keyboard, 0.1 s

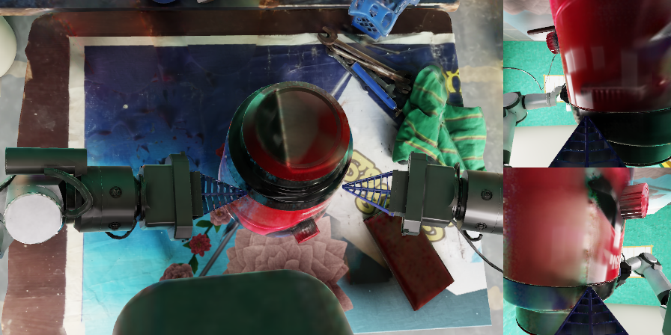R 209 781 137, -93 33 15, -16 -1 -99, 0. L 44 773 124, 94 32 9, -10 2 100, 0. Camera 977, 8 98 21, 100 -8 0

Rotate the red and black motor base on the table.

R> d1
